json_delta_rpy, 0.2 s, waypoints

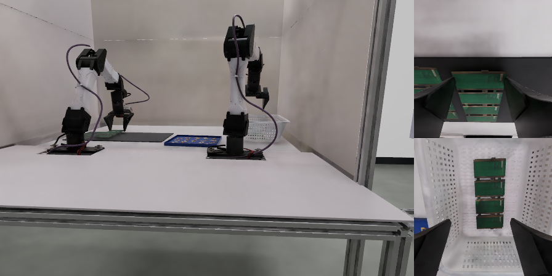R 354 -399 147, 53 -3 -85, -4 -100 1, 94. L 408 322 29, 18 1 -98, -2 -100 -2, 79. Camera -890 -273 226, 98 8 -18, 8 -100 0

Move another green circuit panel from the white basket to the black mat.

{"right": {"position": {"x": 5.7, "y": -22.4, "z": -20.1}, "rotation": {"roll": 1.0, "pitch": 2.5, "yaw": 1.9}}, "left": {"position": {"x": -5.8, "y": -0.6, "z": -8.0}, "rotation": {"roll": -0.7, "pitch": 1.3, "yaw": 0.0}, "grip": 0.40}}
